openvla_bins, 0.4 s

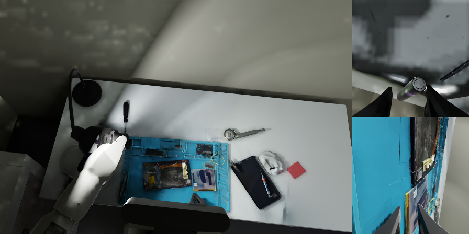R 78 323 1285, -12 -58 81, -1 -81 -58, 20. L -321 105 1383, -51 9 86, -12 98 -17, 40. Camera 1326, 2 -42 -91

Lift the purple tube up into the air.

129 108 105 108 105 138 59 129 129 130 129 127 126 87
